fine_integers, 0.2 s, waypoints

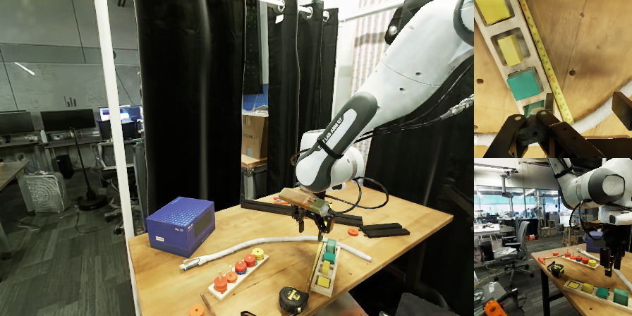R 461 -151 74, 2 -2 -100, 100 -1 2, 60. Camera 137 472 527, 70 -66 -27, -70 -72 -5
46053,-15103,7381,22147,21878,62,6045

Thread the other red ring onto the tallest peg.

41252,-27950,6582,24202,19900,7,6084
